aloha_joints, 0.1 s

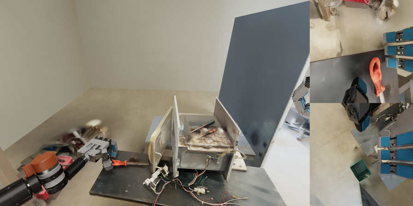R joints 10 45 133 7 18 88 -90, 593 -604 408, -21 -20 -96, -95 -20 25, 35, tips -99 -64 137, -100 -112 136, -73 -128 132, -46 -142 128. L joints -134 -68 -37 75 28 -24 106, 700 251 38, 1 -3 -100, 97 25 0, 67, tips -102 57 140, -116 142 143, -87 155 141, -54 162 136. Torso joints 500. Base. Camera 117 0 675, 90 1 -43, 1 -100 1
[-2.344, -1.191, -0.638, 1.315, 0.487, -0.414, 1.846, 0.46, -0.102, 0.057, 0.140, -0.116, 0.142, 0.143, -0.087, 0.155, 0.141, -0.054, 0.162, 0.136, 0.167, 0.786, 2.324, 0.115, 0.309, 1.537, -1.572, 0.25, -0.099, -0.064, 0.137, -0.100, -0.112, 0.136, -0.073, -0.128, 0.132, -0.046, -0.142, 0.128, 0.500, 0.000, 0.000, 0.000]

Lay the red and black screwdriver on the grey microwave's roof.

[-2.377, -1.176, -0.610, 1.340, 0.434, -0.444, 1.865, 0.48, -0.102, 0.058, 0.140, -0.116, 0.141, 0.143, -0.086, 0.155, 0.141, -0.054, 0.162, 0.136, 0.167, 0.786, 2.324, 0.115, 0.309, 1.537, -1.572, 0.25, -0.100, -0.064, 0.137, -0.099, -0.111, 0.135, -0.073, -0.127, 0.132, -0.046, -0.141, 0.128, 0.500, 0.000, 0.000, 0.000]
